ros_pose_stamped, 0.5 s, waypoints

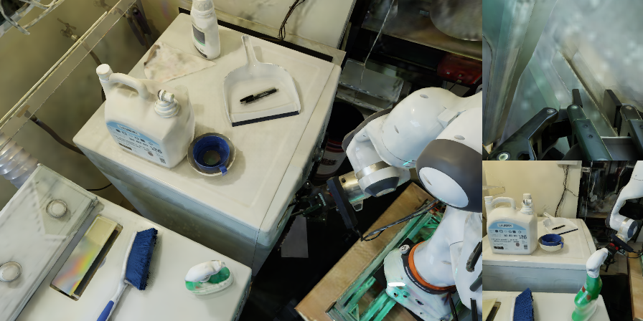R 350 130 32, 41 78 -48, 90 -23 38, 30. Camera 222 453 969, 35 -30 -89, -65 -76 0
pose: {position: {x: 0.3501, y: 0.1299, z: 0.0322}, orientation: {x: -0.620, y: -0.598, z: -0.482, w: 0.161}}
gripper: {position: 0.0297}

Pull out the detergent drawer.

pose: {position: {x: 0.3555, y: 0.1331, z: 0.0162}, orientation: {x: -0.616, y: -0.599, z: -0.485, w: 0.163}}
gripper: {position: 0.0302}
